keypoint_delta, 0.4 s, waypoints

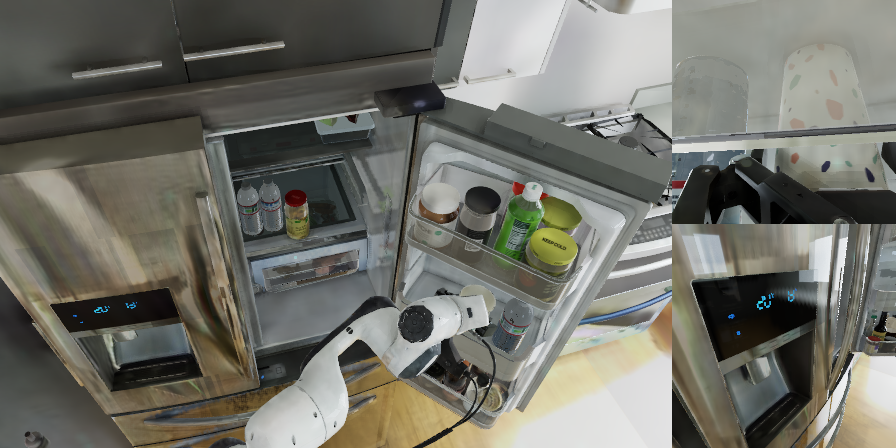R 332 1053 708, 55 64 54, -70 0 72, 88. Camera 1235, 0 73 69, 100 0 0

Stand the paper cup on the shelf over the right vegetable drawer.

R499501500497498504503499497
